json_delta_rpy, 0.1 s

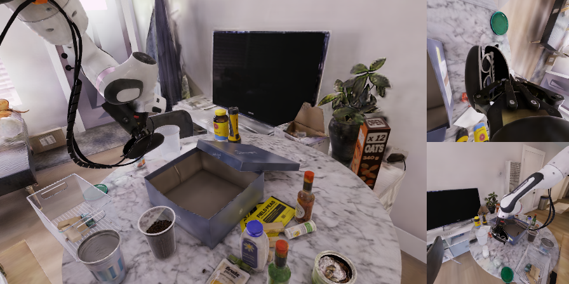R 566 349 186, -2 47 -88, -3 88 47, 6. Camera 160 -420 578, 66 59 -47, 64 -77 -7

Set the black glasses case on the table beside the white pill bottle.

{"arm": {"position": {"x": -0.1, "y": 0.8, "z": -15.1}, "rotation": {"roll": 0.9, "pitch": 0.1, "yaw": 0.0}, "grip": 0.01}}
